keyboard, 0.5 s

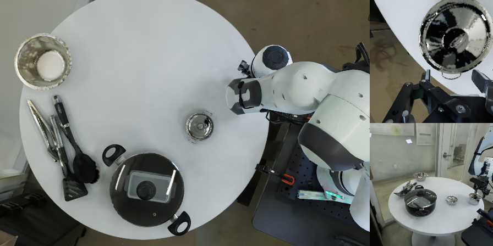R 231 1340 222, 0 100 1, -86 0 51, 74. Camera 1393, -1 100 5, 100 1 0

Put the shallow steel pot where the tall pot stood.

> a24 r67 s14
